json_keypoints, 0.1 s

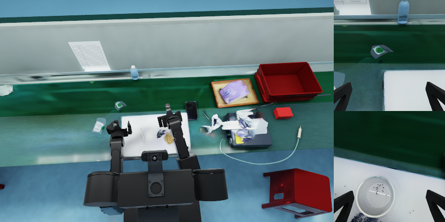R 466 -69 100, 65 17 -74, 26 -97 0, 99. L 442 233 87, 93 1 -36, 2 -100 0, 99. Camera -90 -30 1234, 47 -3 -88, -5 -100 0
{"right": {"points": [388.1, -89.2, 189.3, 450.9, -11.5, 100.1, 481.3, -126.5, 100.6]}, "left": {"points": [330.5, 231.3, 130.1, 443.2, 173.5, 86.6, 441.4, 292.6, 86.9]}}

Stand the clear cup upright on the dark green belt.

{"right": {"points": [395.2, -65.7, 176.7, 450.4, 13.7, 83.9, 485.8, -100.0, 84.1]}}
